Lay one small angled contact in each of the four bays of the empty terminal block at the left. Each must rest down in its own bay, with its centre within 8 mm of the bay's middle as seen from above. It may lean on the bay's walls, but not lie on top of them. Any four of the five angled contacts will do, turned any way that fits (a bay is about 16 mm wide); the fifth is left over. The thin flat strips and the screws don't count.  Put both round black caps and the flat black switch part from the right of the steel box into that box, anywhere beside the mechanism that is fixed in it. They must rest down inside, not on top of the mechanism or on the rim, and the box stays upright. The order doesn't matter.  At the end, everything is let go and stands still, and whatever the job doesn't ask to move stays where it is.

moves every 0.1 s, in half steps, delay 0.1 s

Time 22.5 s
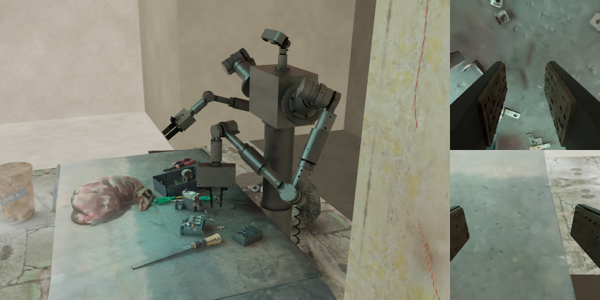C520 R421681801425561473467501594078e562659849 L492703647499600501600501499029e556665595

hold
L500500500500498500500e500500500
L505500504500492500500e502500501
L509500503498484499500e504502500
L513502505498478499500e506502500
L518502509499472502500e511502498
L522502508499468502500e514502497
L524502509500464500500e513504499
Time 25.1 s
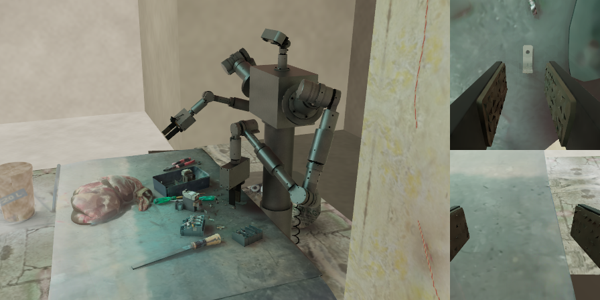C520 R421681801425561473467501594078e562659849 L510704654499600500556501583028e566667595

L501514503
L504514501
L503514499
L500514500
L500512500
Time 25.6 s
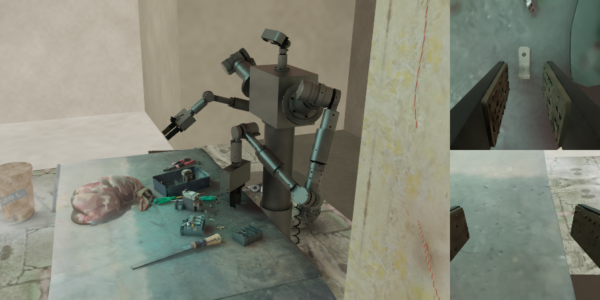C520 R421681801425561473467501594078e562659849 L510707655499600500557501582025e567667594

L500510500
L500508500
L500506500
L500504500500502500495
L500502500500502500495
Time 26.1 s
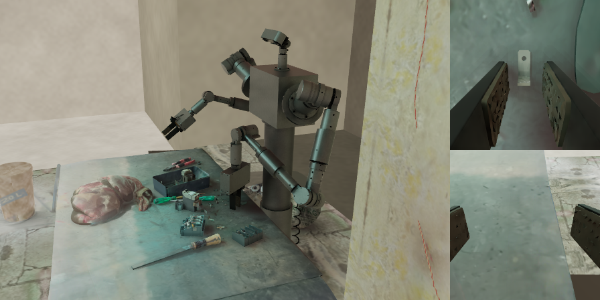C520 R421681801425561473467501594078e562659849 L510709655499600500557501582024e568667594

L503500499500500500492
L502500501500500500492
L500500500500500500492
L500500500500500500493
L500500500500500500495
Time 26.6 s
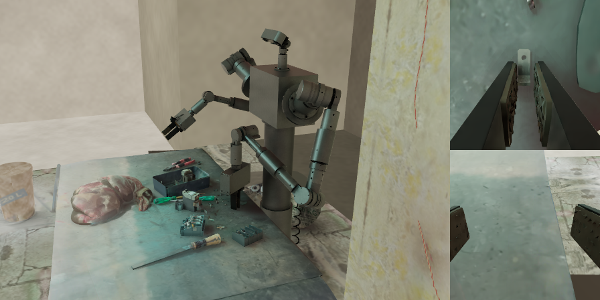C520 R421681801425561473467501594078e562659849 L511710655499600500558501582011e568667594

L500500500500500500495
L500500500500500500495
L500500500500500500495
L500500500500500500495
L500496500500500500506
L500492500
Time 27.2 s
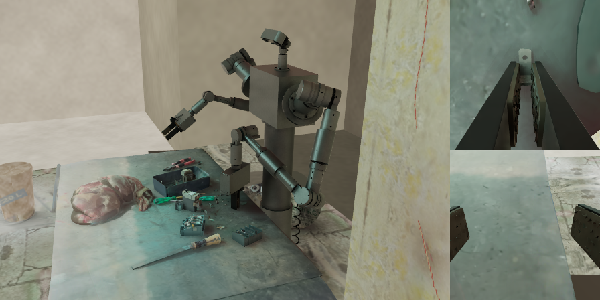C520 R421681801425561473467501594078e562659849 L511710655499600500558501582008e568667594

L500486500
L500482500
L501478498495516496500
L500476496491530490500
L496472492491534490500
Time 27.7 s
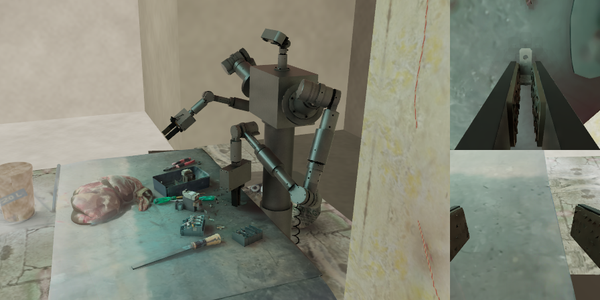C520 R421681801425561473467501594078e562659849 L511705654502600497564501577008e564666594

L500472489491534490500
L500484494493520495500
L498496499
hold
hold
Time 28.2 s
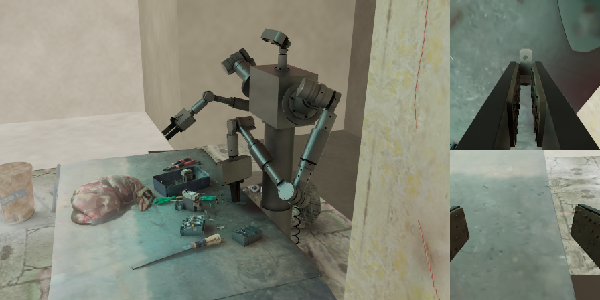C520 R421681801425561473467501594078e562659849 L511701653506599491577501563008e556663593

hold
L501500475501498498500e515496482
L510500410504496495500e559482439
L525494336507494494500e611460396
L543480288503496497500e647432375
L551458282495498502500e650408385
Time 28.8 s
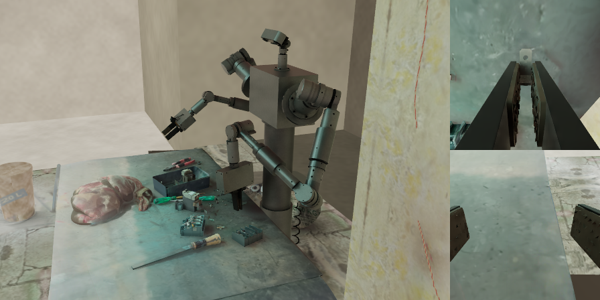C520 R421681801425561473467501594078e562659849 L514700629509599494577497564008e569658580

L552448321492502504500e626408414
L536460387495502502500e580434451
L514484456e530474483
L505498493
hold
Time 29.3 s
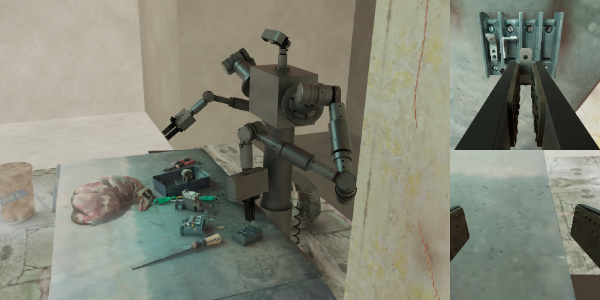C520 R421681801425561473467501594078e562659849 L523691597507599491577501563008e593642563

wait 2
L500508500
L502518501
L502522501
L502520501
L504520501
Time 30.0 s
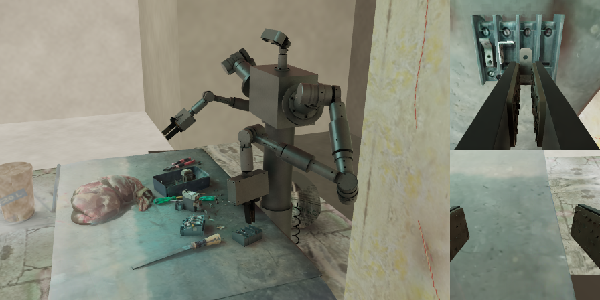C520 R421681801425561473467501594078e562659849 L523694597507599491578501563008e595642564

L504522501
L502512501
L502510501
L502516501
L502514501
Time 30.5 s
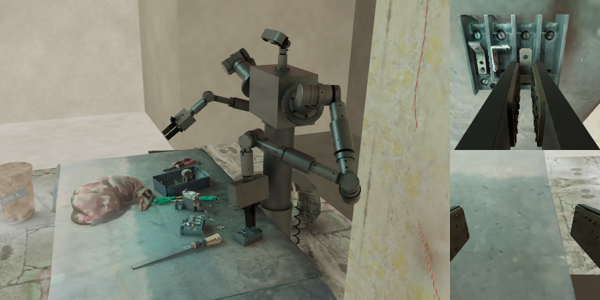C520 R421681801425561473467501594078e562659849 L523699598507599491578501563008e596643564

L500512500
L501512498
L500508500
L500504500
L500504500
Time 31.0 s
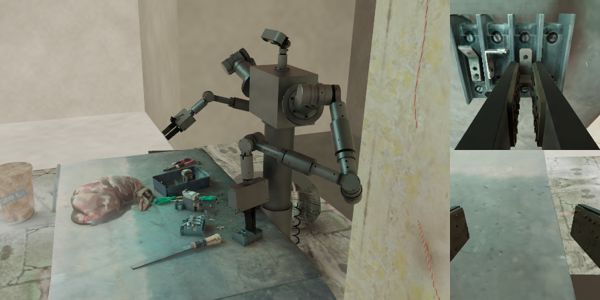C520 R421681801425561473467501594078e562659849 L523701598507599491578500563008e597643565

L500502500500500500514
L500500500500500500506
hold
hold
hold
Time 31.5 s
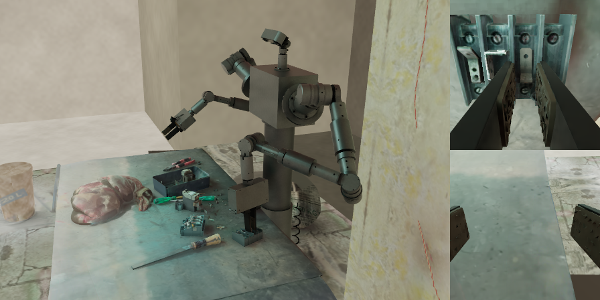C520 R421681801425561473467501594078e562659849 L523702598507599491578500563015e597643565

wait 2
L500496500
L500492500
L500488500
L501484498
L497478503502484505508
L493476506504468508508
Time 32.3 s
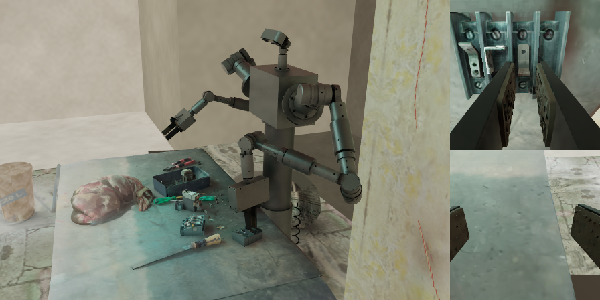C520 R421681801425561473467501594078e562659849 L524699598507599492576500565017e597643565

L497486503503480503500
hold
hold
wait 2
L493502508e493500497
L469508531503498503500e467498492
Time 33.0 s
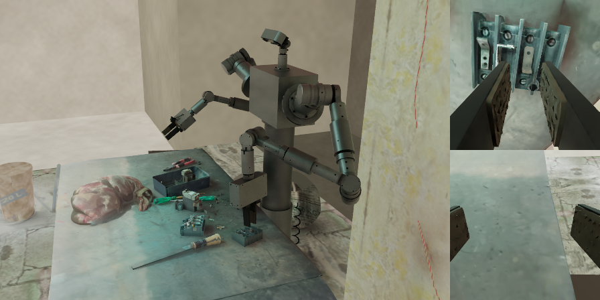C520 R421681801425561473467501594078e562659849 L523696598505600494568501573022e596644566

L440512557507498505500e433494486
L423514576509496505500e404486482
L412514587509492505500e385476483
L413514589505488504500e373466487
L414512581503486503500e367452491
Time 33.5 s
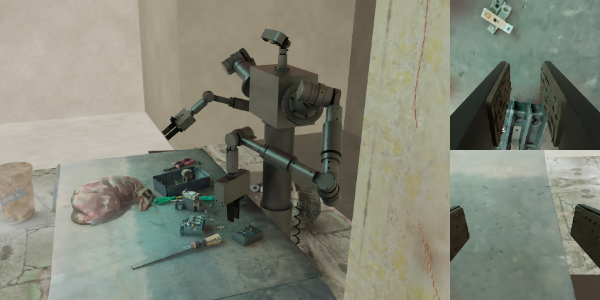C520 R421681801425561473467501594078e562659849 L506701617502600501563498578022e575641563

L422510567499484502500e378444495
L429506548497480503500e390440502
L438502535497482503500e411442505
L453500519497484503500e434452505
L471498510497490501500e460470504
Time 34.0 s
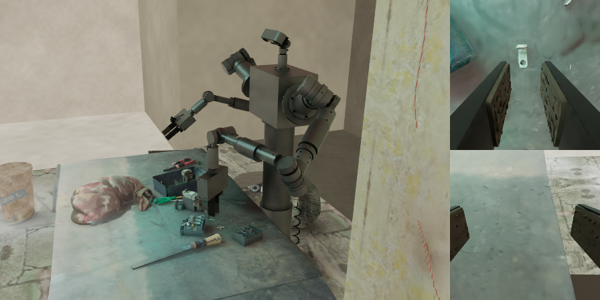C520 R421681801425561473467501594078e562659849 L488704631500600500549500587022e548628562

L489498502e484488503
hold
hold
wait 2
L500506500
L500514500
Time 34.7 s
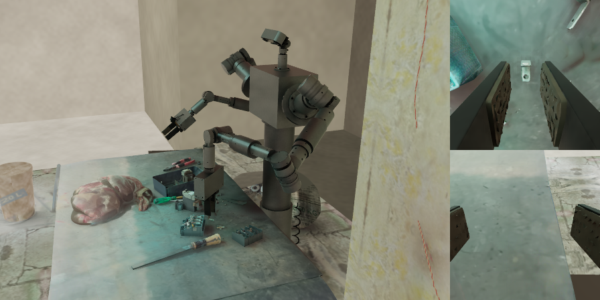C520 R421681801425561473467501594078e562659849 L486704632500600500546500589022e543624563

L502516501
L502514501
L500514500
L500514500
L500512500
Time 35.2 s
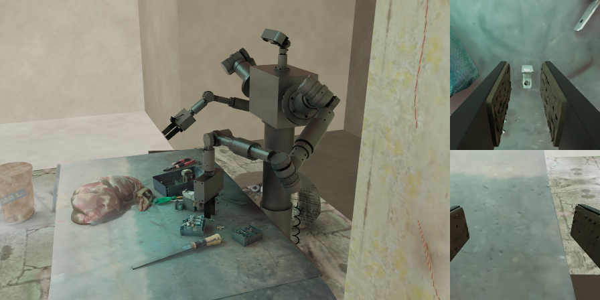C520 R421681801425561473467501594078e562659849 L486707632500600499546501589022e544625563

L500510500
L500508500
L502506501
L500504500500500500495
L500502500500500500495
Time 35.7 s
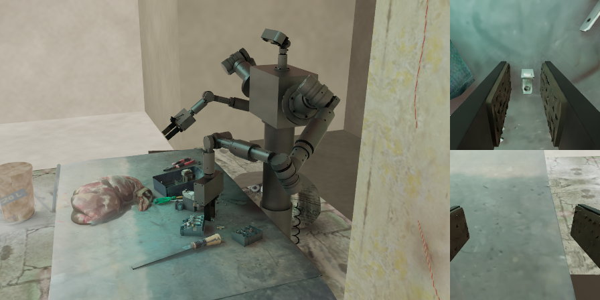C520 R421681801425561473467501594078e562659849 L486709632500600499546501589021e544626563

L500500500500500500492
L500500500500500500492
L500500500500500500494
L499500502500500500495
L500500500500500500495
